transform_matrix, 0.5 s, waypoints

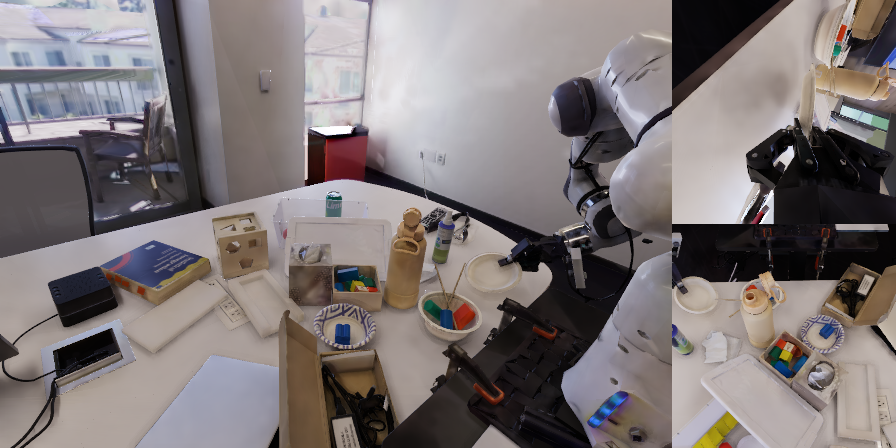R 341 -413 79, 63 58 -52, 20 52 83, 13. Camera 36 535 641, 66 -59 -46, -66 -75 4
matrix: -0.754 0.198 0.627 0.341 0.622 0.525 0.582 -0.413 -0.214 0.828 -0.519 0.079; gripper: 0.013

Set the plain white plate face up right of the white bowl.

matrix: -0.751 0.210 0.626 0.340 0.626 0.528 0.574 -0.412 -0.210 0.823 -0.528 0.074
